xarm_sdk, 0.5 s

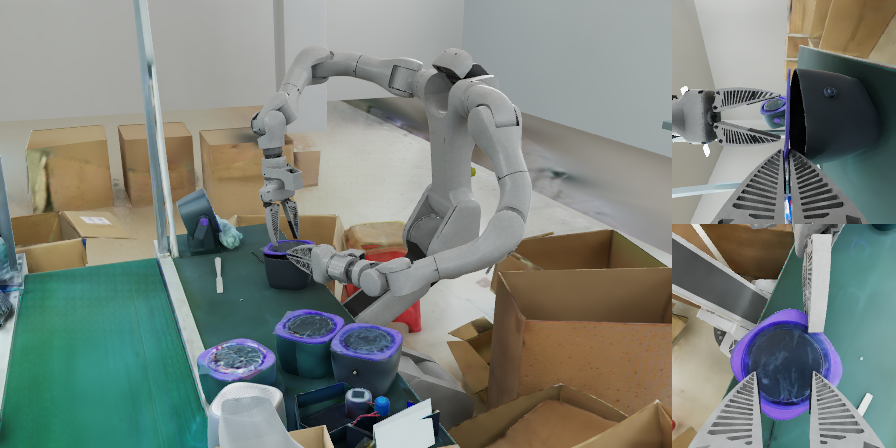R 462 -109 136, -7 15 -99, 91 42 0, 68. L 468 -19 121, 43 -90 -9, -4 8 -100, 4. Camera 944 1695 858, -31 -89 -34, -94 33 0
right.set_servo_cartesian([462.3, -109.0, 136.4, -179.8, -9.7, 114.8])
right.set_gripper_position(481)
left.set_servo_cartesian([468.1, -19.0, 120.5, -95.3, -0.3, -154.3])
left.set_gripper_position(32)

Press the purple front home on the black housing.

right.set_servo_cartesian([464.0, -106.4, 130.2, -180.4, -10.0, 115.2])
right.set_gripper_position(496)
left.set_servo_cartesian([468.2, -18.7, 120.4, -95.2, -0.3, -154.3])
left.set_gripper_position(0)
